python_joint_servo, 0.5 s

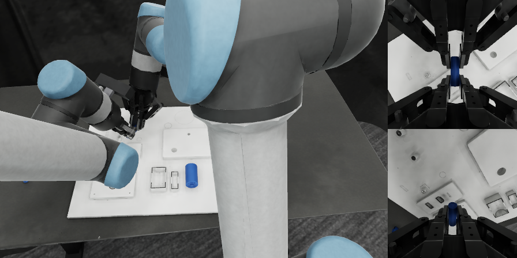R joints -169 -67 99 -107 -71 50, 482 65 107, -31 27 -91, -65 -76 0, 13. L joints -214 -85 139 -169 -94 7, 450 94 105, 32 -28 -90, -66 -75 0, 13. Camera -130 2 726, 67 -10 -74, -15 -99 0
right.servo_j([-2.944, -1.162, 1.726, -1.866, -1.238, 0.865])
right.gripper.move(0.013)
left.servo_j([-3.730, -1.487, 2.429, -2.951, -1.633, 0.117])
left.gripper.move(0.013)

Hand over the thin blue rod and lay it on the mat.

right.servo_j([-2.944, -1.161, 1.723, -1.860, -1.237, 0.865])
right.gripper.move(0.044)
left.servo_j([-3.730, -1.488, 2.429, -2.951, -1.633, 0.117])
left.gripper.move(0.000)
